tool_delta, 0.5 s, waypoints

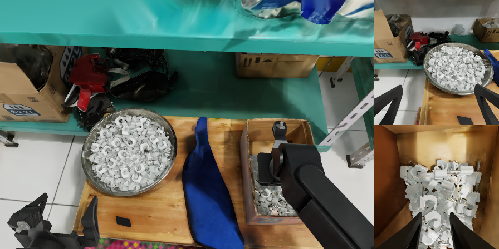R 183 660 198, -4 99 11, 100 4 -5, 38. L -251 545 117, 5 38 93, 100 1 -6, 99. Camera 711, -3 89 46, 100 3 0

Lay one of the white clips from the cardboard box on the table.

R496495505501500499467 L500500500500500500499
